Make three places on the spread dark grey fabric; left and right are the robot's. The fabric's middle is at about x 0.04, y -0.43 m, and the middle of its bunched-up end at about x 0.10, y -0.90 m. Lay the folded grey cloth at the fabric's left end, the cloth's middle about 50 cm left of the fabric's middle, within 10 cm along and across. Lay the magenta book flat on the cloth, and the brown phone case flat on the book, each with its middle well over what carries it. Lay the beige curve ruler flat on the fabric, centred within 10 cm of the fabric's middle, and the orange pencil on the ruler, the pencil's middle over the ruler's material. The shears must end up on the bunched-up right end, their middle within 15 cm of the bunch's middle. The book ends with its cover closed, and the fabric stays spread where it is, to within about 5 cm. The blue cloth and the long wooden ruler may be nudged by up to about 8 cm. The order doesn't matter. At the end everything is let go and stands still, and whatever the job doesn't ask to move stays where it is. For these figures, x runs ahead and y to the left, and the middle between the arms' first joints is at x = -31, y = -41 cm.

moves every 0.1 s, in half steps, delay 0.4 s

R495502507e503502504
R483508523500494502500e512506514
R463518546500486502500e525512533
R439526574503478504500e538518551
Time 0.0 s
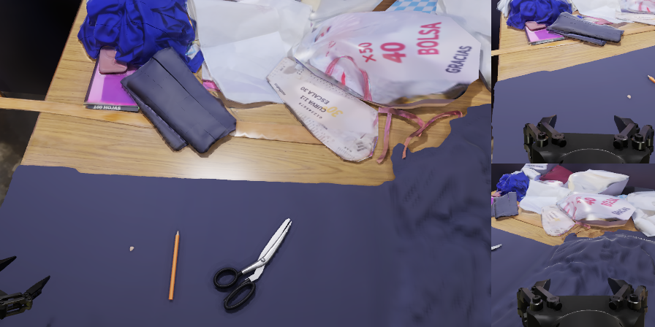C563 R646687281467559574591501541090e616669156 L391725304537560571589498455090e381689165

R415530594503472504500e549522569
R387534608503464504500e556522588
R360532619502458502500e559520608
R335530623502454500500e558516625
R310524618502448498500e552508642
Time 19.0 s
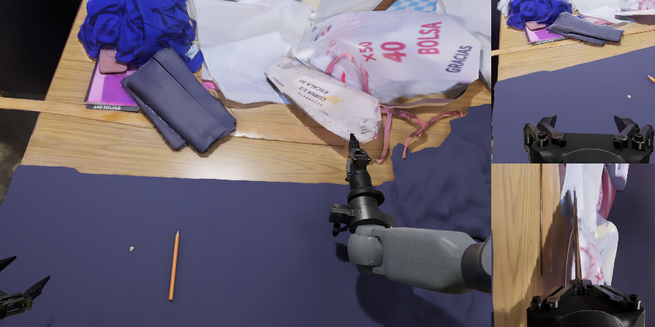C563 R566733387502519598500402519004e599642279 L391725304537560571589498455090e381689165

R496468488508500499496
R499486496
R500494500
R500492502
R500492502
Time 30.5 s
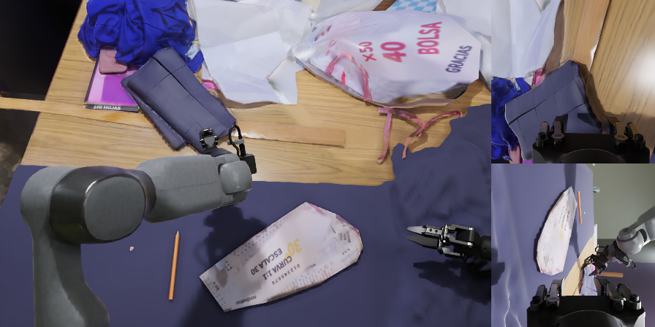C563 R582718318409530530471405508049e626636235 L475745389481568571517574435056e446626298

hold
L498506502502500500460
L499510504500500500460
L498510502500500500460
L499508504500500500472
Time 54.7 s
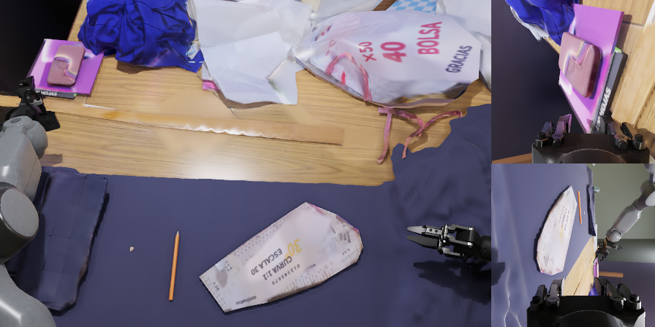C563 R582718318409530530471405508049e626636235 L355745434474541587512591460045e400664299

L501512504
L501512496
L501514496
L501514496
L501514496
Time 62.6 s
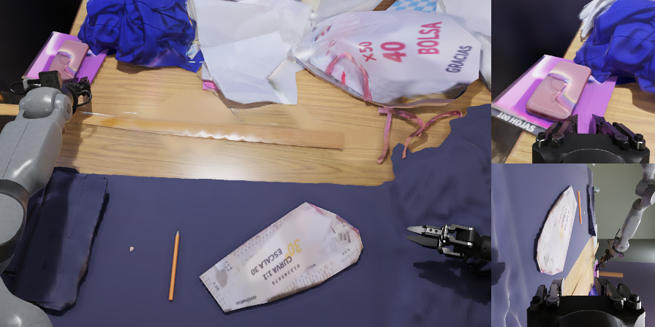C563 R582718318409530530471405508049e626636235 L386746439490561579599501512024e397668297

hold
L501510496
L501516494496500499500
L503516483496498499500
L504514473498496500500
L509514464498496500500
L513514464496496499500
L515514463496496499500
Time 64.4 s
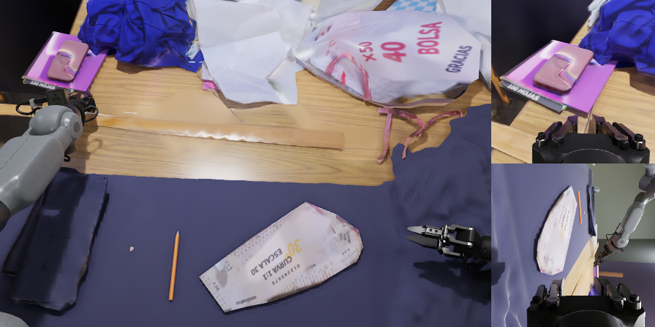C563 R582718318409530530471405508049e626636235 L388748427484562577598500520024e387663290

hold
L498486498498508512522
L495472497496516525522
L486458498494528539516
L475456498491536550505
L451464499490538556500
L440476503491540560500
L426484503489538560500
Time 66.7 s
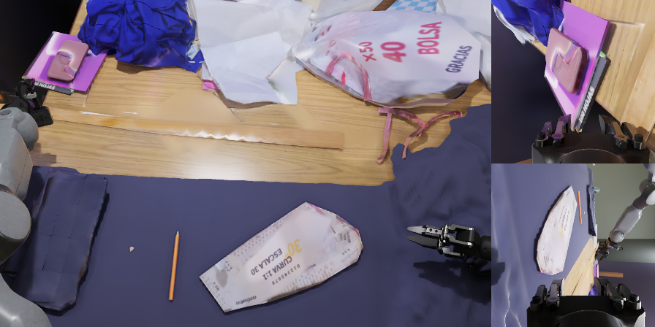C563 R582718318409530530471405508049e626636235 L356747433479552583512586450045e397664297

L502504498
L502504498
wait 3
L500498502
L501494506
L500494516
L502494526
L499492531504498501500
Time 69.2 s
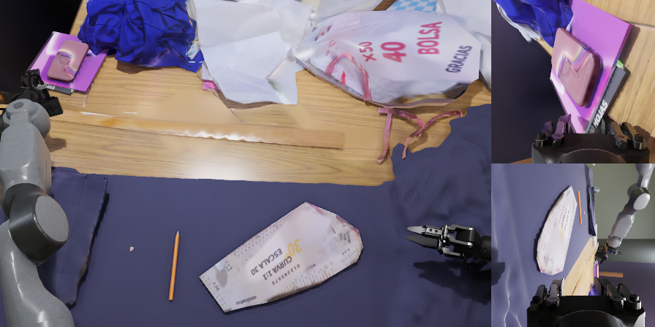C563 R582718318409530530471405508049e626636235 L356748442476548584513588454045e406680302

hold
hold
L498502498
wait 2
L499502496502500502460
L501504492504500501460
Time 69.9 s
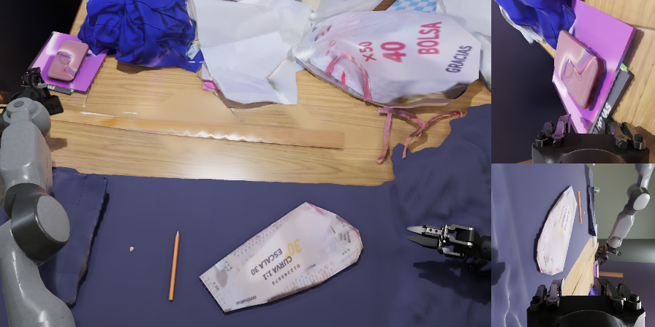C563 R582718318409530530471405508049e626636235 L357747443476547585513588455045e406680302

L502504490506500501466
L501500492507500503477
L499502492506500501477
L499498494504500501478
L498496484502494502490
L498496472502490502490
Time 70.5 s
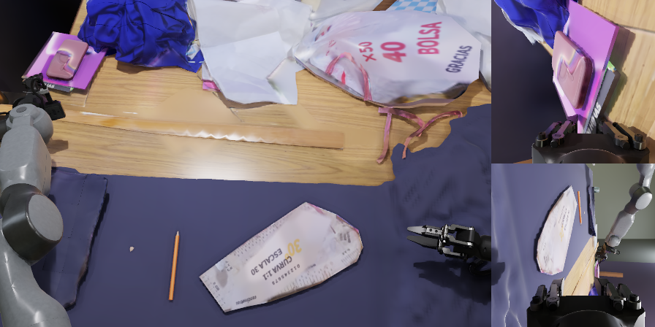C563 R582718318409530530471405508049e626636235 L357748441475543587512590458024e404676301

L501498465502490500490
L501500465500490500490
L503500465500488500490
L501500465500488500490
L501502478500494500490
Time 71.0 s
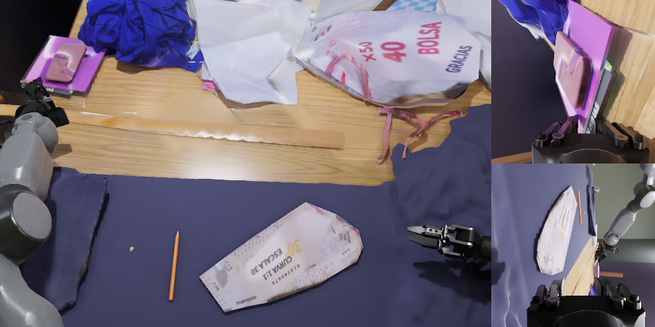C563 R582718318409530530471405508049e626636235 L357748437471540587513592462023e401671300

L501502492
hold
hold
hold
L498496502498502498526
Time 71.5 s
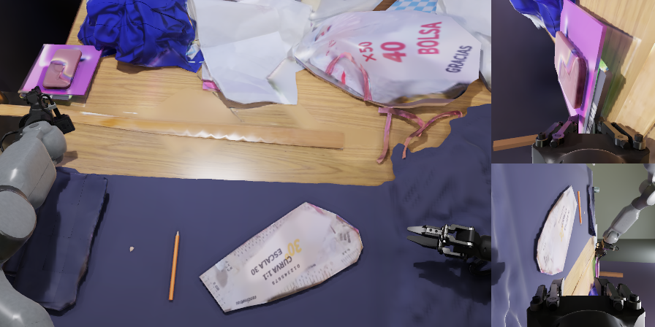C563 R582718318409530530471405508049e626636235 L357748431464539585515592464021e398664298

L497490505496504499526
L495488509490510498522
L495500507483516495508
L494502501483520495500
L493502497483522497500
L491502497486522498500
L492502501488520500500
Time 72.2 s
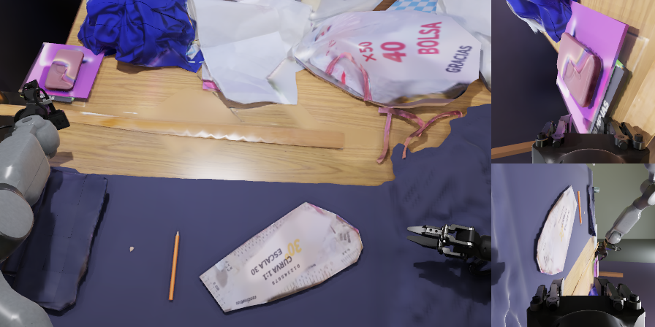C563 R582718318409530530471405508049e626636235 L357746432470545584515589458043e398663298

L490502502494510501500
L490500500
hold
hold
hold
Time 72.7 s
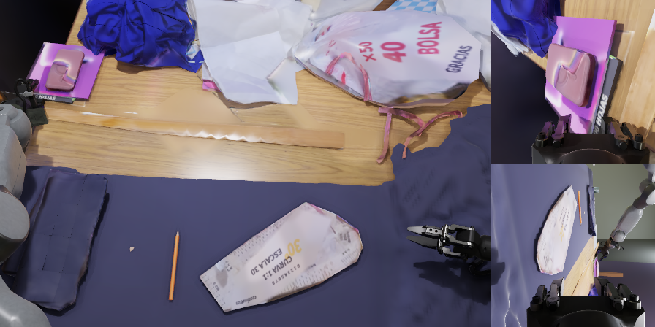C563 R582718318409530530471405508049e626636235 L357747432487557581509582444045e397665297

L497504509
L498508514496500499500
L499508520
L499504522496500501500
L497500517
L498496514
L497496509
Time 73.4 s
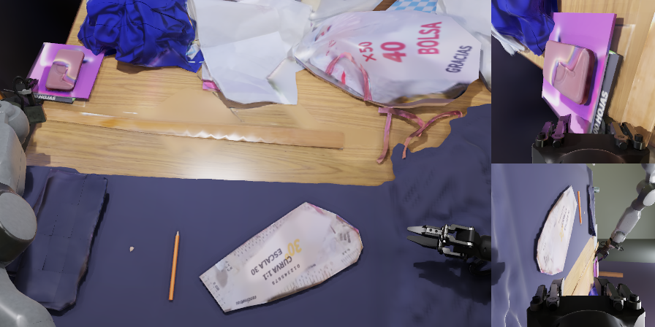C563 R582718318409530530471405508049e626636235 L357749433488558580509581442045e398669298

L501496506
L503496504
L502498502
hold
hold
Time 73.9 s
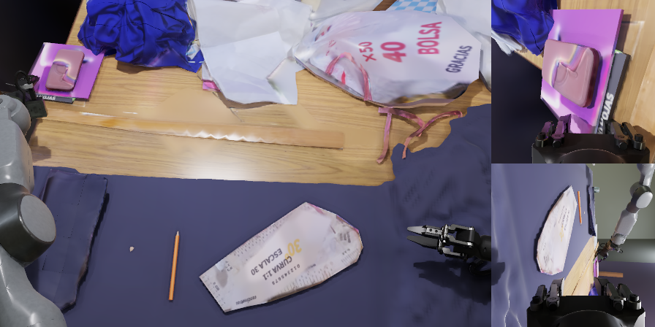C563 R582718318409530530471405508049e626636235 L357750436487560579509580441045e402676300

L504486497525500502460
L503476493548500507460
L509490480543500505466
L513508478529502504480
L508496487527502504482
L501486492527500504483
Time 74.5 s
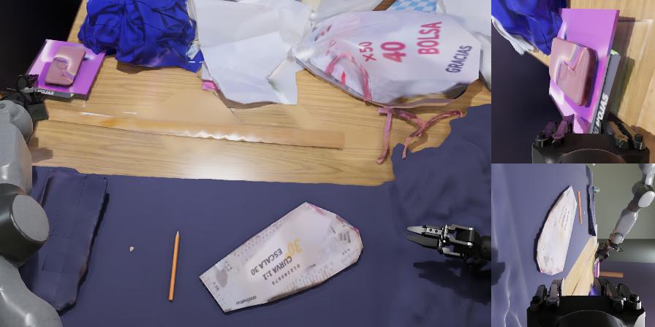C563 R582718318409530530471405508049e626636235 L356745438486547587507588453029e400673299

L494482475517500503485
L487478457508500501486
L486470448508498501487
L492458449510498500487
L509448452512500500490
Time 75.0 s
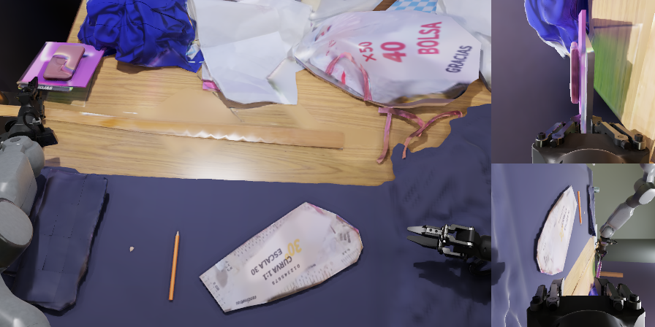C563 R582718318409530530471405508049e626636235 L358741434485519597502598481015e393669295

L515442453514500500490e459454456
L520444458512500500490e461462455
L521446462512500500490
L515460481510502500490
L505480495
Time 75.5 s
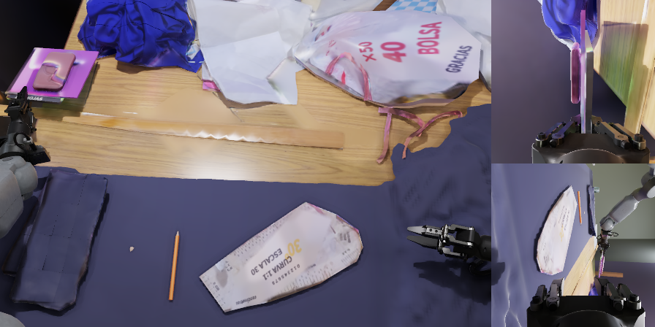C563 R582718318409530530471405508049e626636235 L357733420484512598501599488015e385659288

L498490500
L498488502
L498486502
L498486502
L500490502
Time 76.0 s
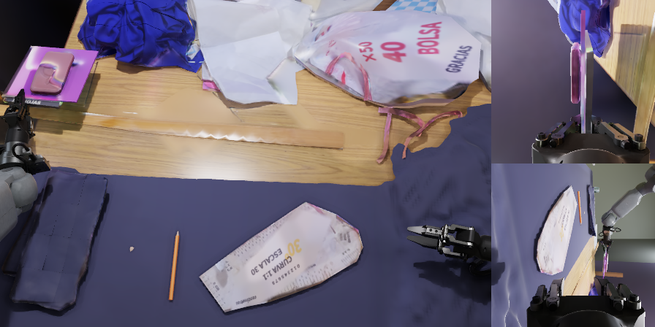C563 R582718318409530530471405508049e626636235 L359728415484507598501600493015e381655282

L500494502
L500496502
hold
L505492467500508500490
L512490433500516500490
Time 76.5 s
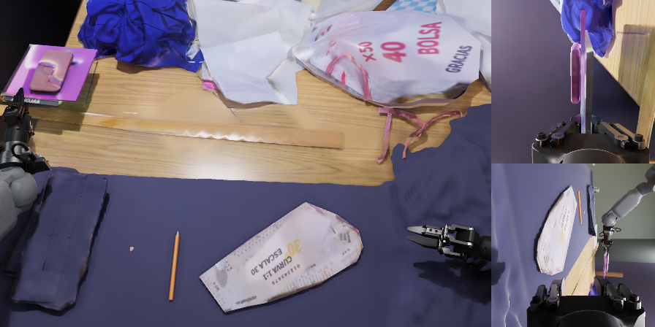C563 R582718318409530530471405508049e626636235 L359726415484506599500600494015e380654281

L511492401500520498490
L519496388500524498490
L521490384499524496490e440486386
L521490384499524496490e448488385
L521492384499524496490
L521494385500526498490
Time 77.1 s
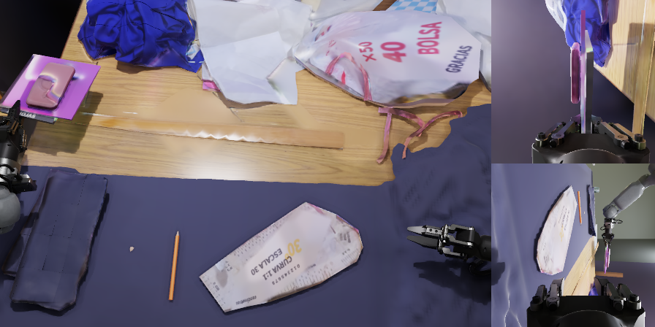C563 R582718318409530530471405508049e626636235 L362724401497505600499600495015e373650270

L519502384498526500490
L516510382496528503490
L516516382494528503490
L514522382492528501490
L515526384490528502490
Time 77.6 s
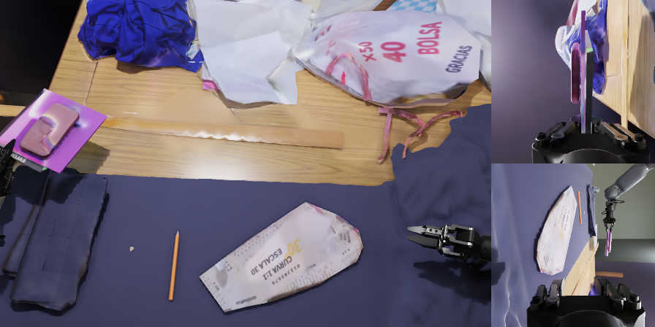C563 R582718318409530530471405508049e626636235 L367721372521505598499600496015e365643249

L513528385490528503490e491498471
L508530396493526505490e486506462
L506530408492522503490
L502536447491512505490
L497540480491504507490e488512477
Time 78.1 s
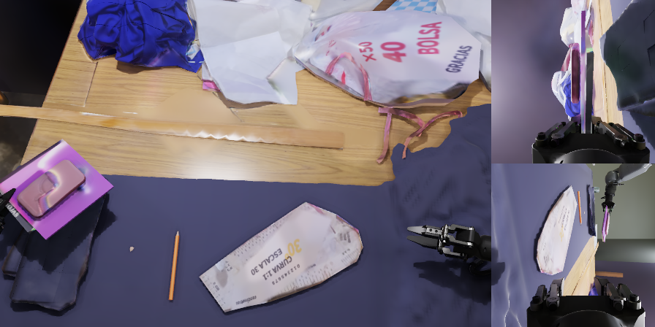C563 R582718318409530530471405508049e626636235 L374725339550511586494599491015e367636247

L497526496495500505490e490512477
L498508498
L497506496
L499506496
L500506498
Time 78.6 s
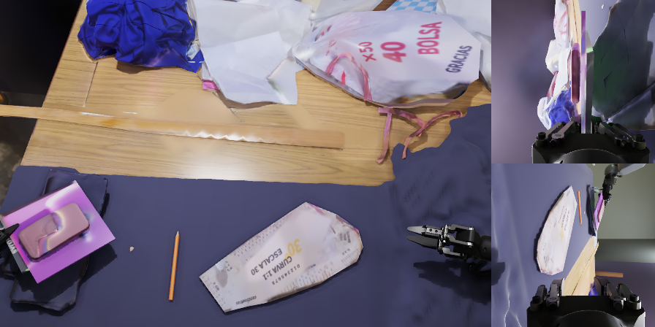C563 R582718318409530530471405508049e626636235 L375732327558517580489599486015e365637242

L500506498
L500506498
L500504498
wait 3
L500518498498500500517
L500532498498500500517
L495534491500502500514
L488522486502502500505e484530478
L475514469e490518475
L467512457
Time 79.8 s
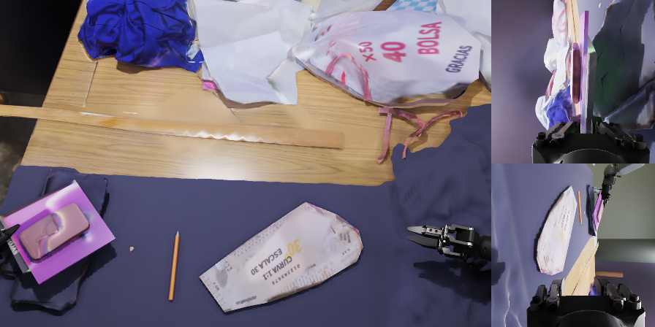C563 R582718318409530530471405508049e626636235 L375735327557518580489598485021e364639240

L469484456
L474454462
L495422481497502505500e527426478
L517412491495504509500e537410464
L569430514494514525500
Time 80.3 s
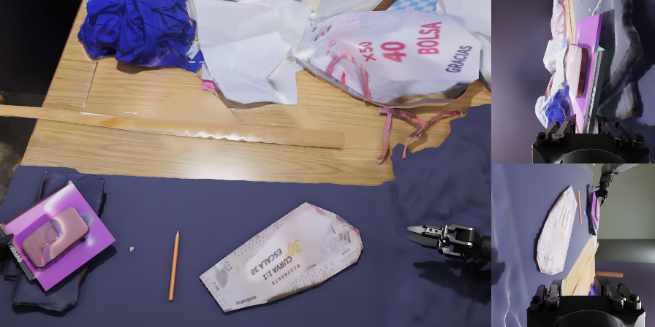C563 R582718318409530530471405508049e626636235 L369737320558518580490598486030e363640237

L613468527488522538500
L641482535486526543500
L644490530484526543500e583408512
L646500518482526543500e591414514
L649506507485528545500
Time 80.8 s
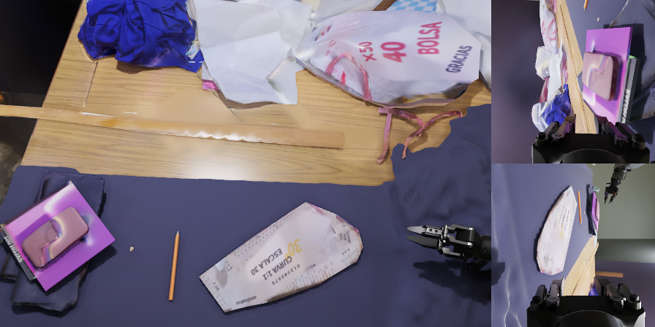C563 R582718318409530530471405508049e626636235 L375723319558531575474595481030e372622234

L648518491483528545500
L647524481483528545500
L643532468483528545500
L640538460483528545500
L637542455481526545500e595472512
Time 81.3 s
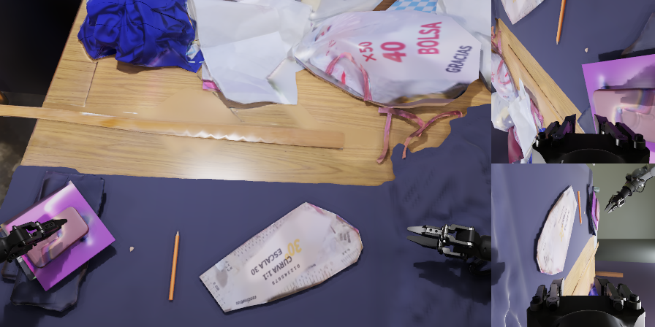C563 R582718318409530530471405508049e626636235 L407723324552565556433571479030e396600238

L636542451481528545500e576484510
L634540453482530543500
L625546455482530543500
L581558463485524537500e555516568
L547564475488520528500e503530585
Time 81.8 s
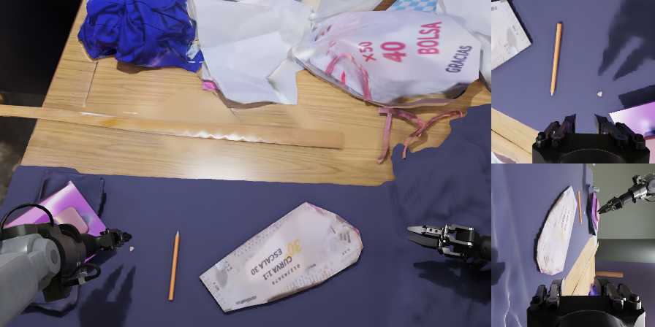C563 R582718318409530530471405508049e626636235 L442732316524591534405530489030e426589246

L527538490494510511500
L514512498498504502500
L503498504
hold
hold
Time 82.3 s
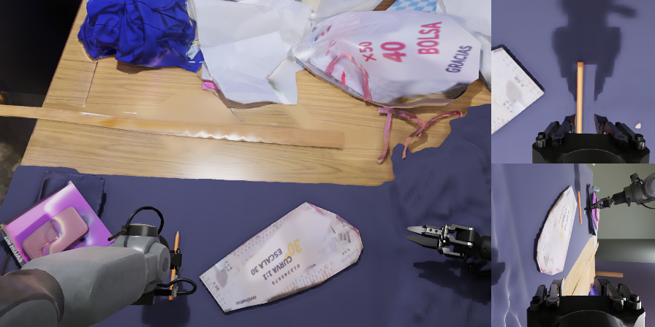C563 R582718318409530530471405508049e626636235 L458744309502598521400502503030e441590257

hold
L502490490
L503482479
L503496469e441502495
L503514469e426516521
L506516475
L502508488
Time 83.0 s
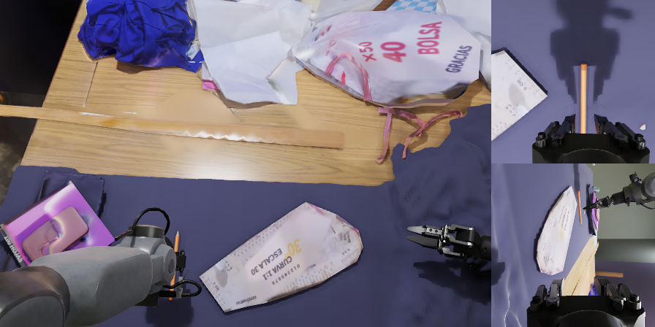C563 R582718318409530530471405508049e626636235 L459744308502598521400501504030e440590258

hold
hold
L502504498500500500493
L501508496500500500493
L499510494498500500495e451520522
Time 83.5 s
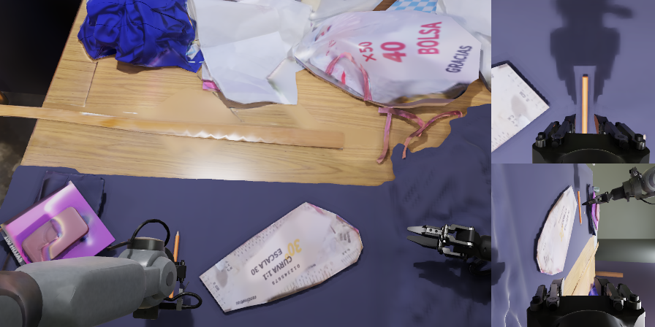C563 R582718318409530530471405508049e626636235 L459745304502598521400501504030e430592259

L499510494e435526526
L506506497
L504506499
L500508500e468518517
L500508500e461522520
L504510497
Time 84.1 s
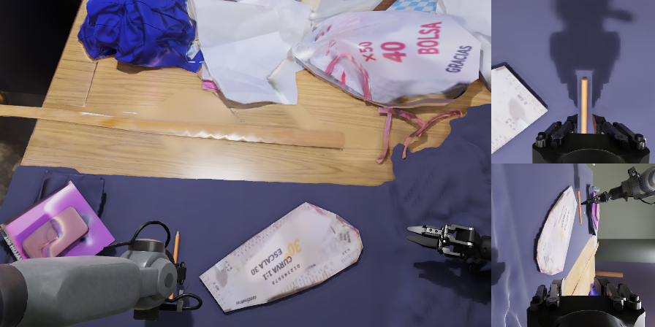C563 R582718318409530530471405508049e626636235 L459746303502598520400501503025e424595262

L502506500
L502506500
L500508500e482514513
L500510500e480518515
L502510500
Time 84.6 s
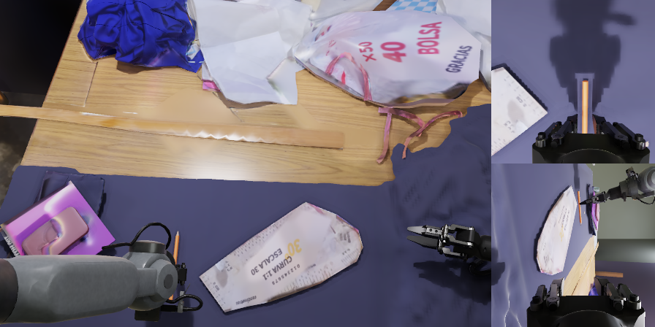C563 R582718318409530530471405508049e626636235 L459748303502598520400501503025e419598265

L502506500
L500500500
hold
L500498500
L500496500
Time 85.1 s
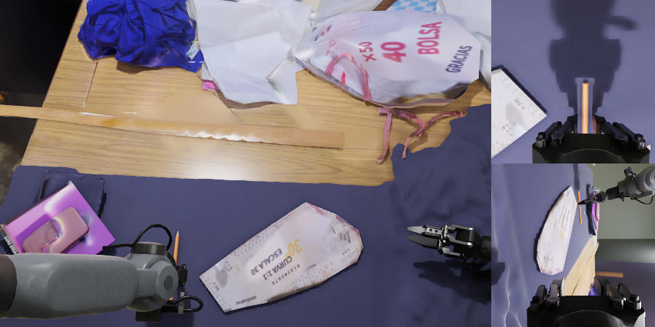C563 R582718318409530530471405508049e626636235 L459750303502598521400501504024e417600268

hold
hold
hold
hold
L500500500500500500484
L500500500502500500484
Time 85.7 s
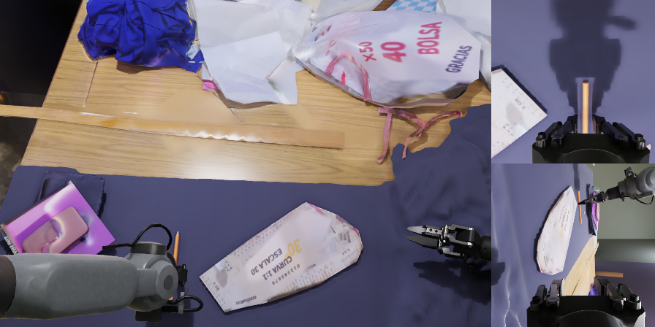C563 R582718318409530530471405508049e626636235 L459750303502598520400501504024e416600267

L500500500502500500489
L500502498
L500504498
L500504498
L502484498e484498486
L504462497e474490464
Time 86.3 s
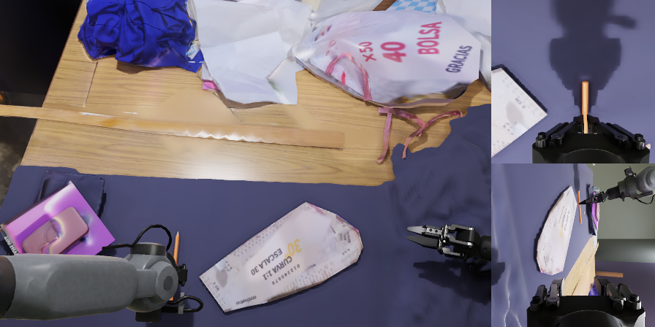C563 R582718318409530530471405508049e626636235 L459749303502598521400501504008e416600267

L514448502
L520450501
L514470502
L505488505
hold
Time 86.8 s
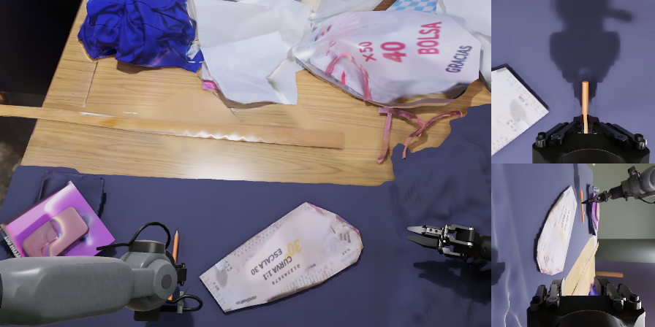C563 R582718318409530530471405508049e626636235 L460745302502598520400501503008e414599264

hold
hold
hold
L530496508500510500500
L561494513500520500500
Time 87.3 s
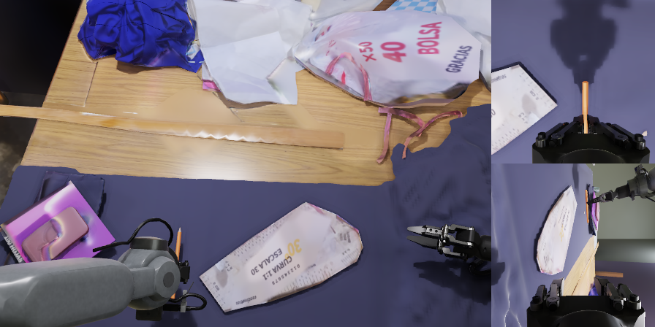C563 R582718318409530530471405508049e626636235 L462740302502598521400502504008e414597259

L598490519500532500500
L619488522500540500500e535522559
L630488527500544500500e529534570
L631492524500544498500
L634500526500544498500
L632508526500544498500e545554580
L628518527500542498500e536574592
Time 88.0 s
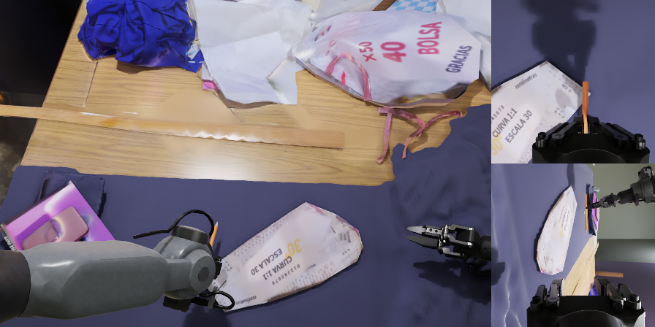C563 R582718318410530530471405508049e626636235 L481738306506598520404500528008e422599268

L627526523497540496500
L600532517498532498500
L573532513500522498500e527568559
L537532506500510498500e498566551
L516530496
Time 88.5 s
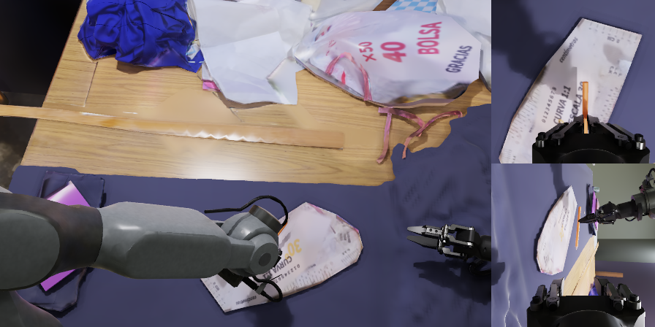C563 R582718318410530530471405508049e626636235 L515740313514598515425500566008e433612287

L504518497
L502506498e495514509
Le495512507
L502502498
hold
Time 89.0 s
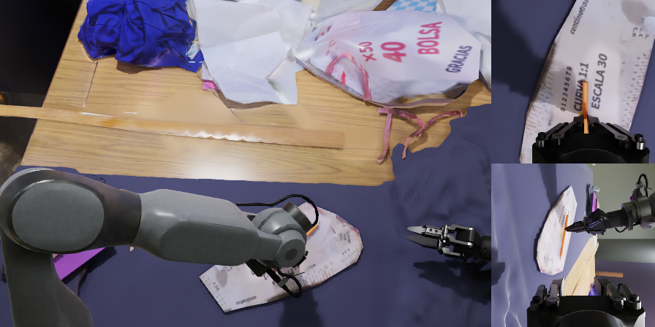C563 R582718318410530530471405508049e626636235 L524746315516598514432501573008e438623296

hold
L500502498500500500528
L500500498500500500528
L500500498500502500521
L500500500500502500506
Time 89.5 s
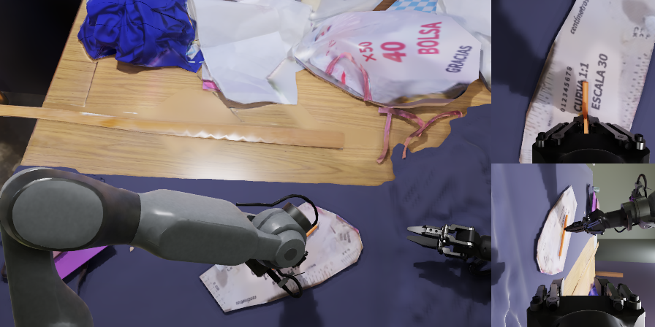C563 R582718318410530530471405508049e626636235 L524747315516598514431501573008e438624297

L500502498
hold
hold
L500470500
L500440500
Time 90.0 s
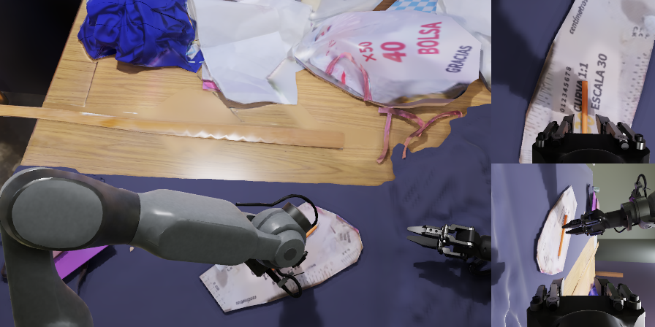C563 R582718318410530530471405508049e626636235 L524747315516598514432501573035e436623296

L481406519
L460392532e426470465
L455404537e426478467
L462422532
L479458519
L496482511
hold
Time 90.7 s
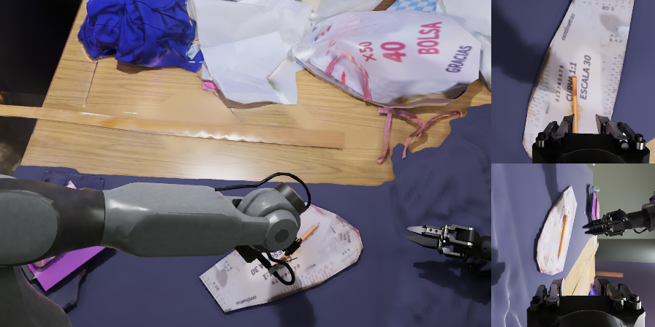C563 R582718318410530530471405508049e626636235 L518727318516598513432501574035e427617291

hold
hold
hold
hold
hold
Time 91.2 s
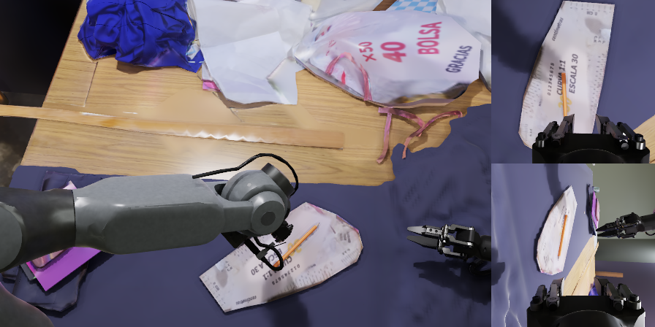C563 R582718318410530530471405508049e626636235 L515722320516598514432501573035e422616288

hold
hold
hold
hold
hold
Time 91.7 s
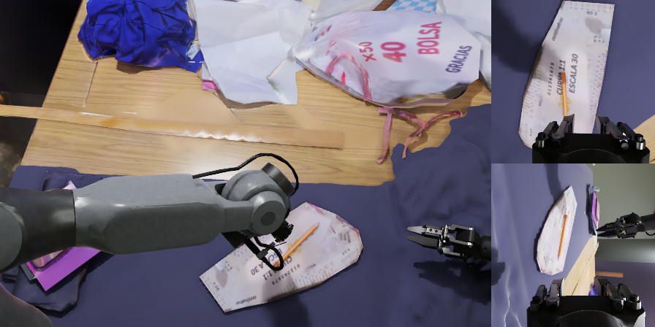C563 R582718318410530530471405508049e626636235 L515722321516598514432501573035e422615288

hold
